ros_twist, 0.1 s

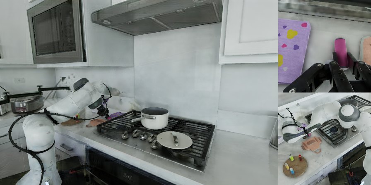R 408 -500 20, -61 -38 -69, -53 85 1, 20. Camera -811 -56 465, 82 -54 -17, -55 -84 -1

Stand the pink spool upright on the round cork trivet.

twist: {linear: {x: 0.015, y: 0.066, z: 0.054}, angular: {x: -0.14, y: -0.58, z: -0.42}}
gripper: {position: 0.000}
